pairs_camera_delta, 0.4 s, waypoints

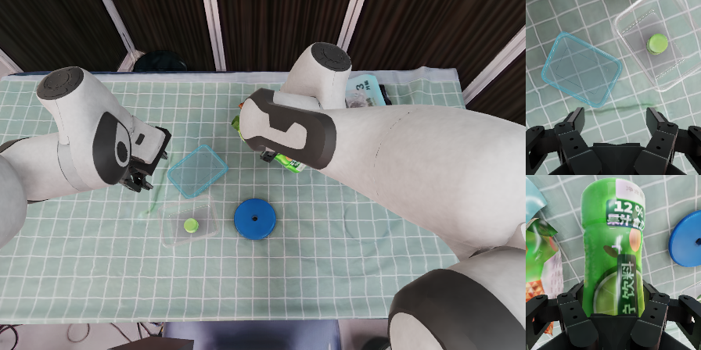R 15 -75 814, -29 35 89, -30 85 -43, 55. L -251 -11 769, 11 37 92, -34 89 -32, 70. Camera 842, 2 -37 -93

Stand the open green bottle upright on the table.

R: position x=+38 y=+17 z=-23 rotation rx=+8.4 ry=-19.2 rz=+6.7 grip=-34 | L: position x=-13 y=-19 z=+51 rotation rx=-2.2 ry=-5.0 rz=-16.2 grip=-1
